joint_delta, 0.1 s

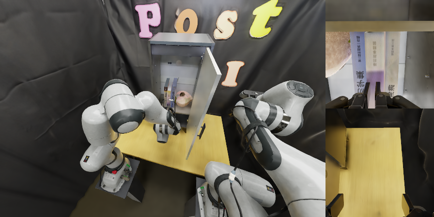R joints -7 -63 -6 -159 0 123 -10, 348 -390 572, 47 0 -88, -1 -100 -1, 89. L joints -89 18 41 -148 124 103 8, 525 80 411, 99 9 12, -9 100 0, 12. Camera -192 -57 1061, 70 19 -69, 25 -97 0

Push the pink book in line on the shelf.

R500500500500500500500501 L528522506531534527492499
